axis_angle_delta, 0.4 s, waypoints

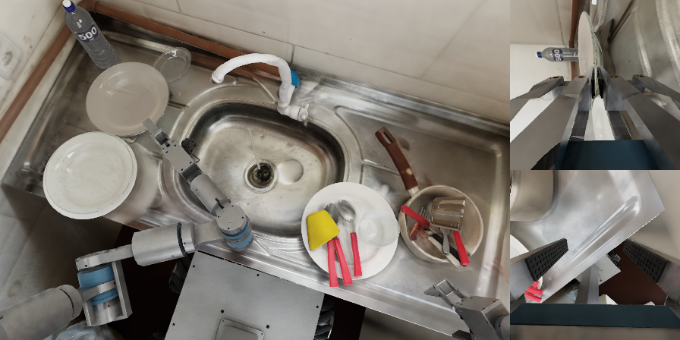R 339 -403 60, 1 0 -100, -68 -73 -1, 93. L 558 371 69, 50 79 -36, -18 -31 -93, 5. Camera 307 18 912, 25 8 -96, 30 -96 0

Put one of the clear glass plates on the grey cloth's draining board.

right position: 0.1 -0.2 0.1; rotation: -0.08 -0.98 -0.20 0.1
left position: 2.0 2.3 -1.3; rotation: -0.28 0.02 0.96 3.3; gripper: 0.0
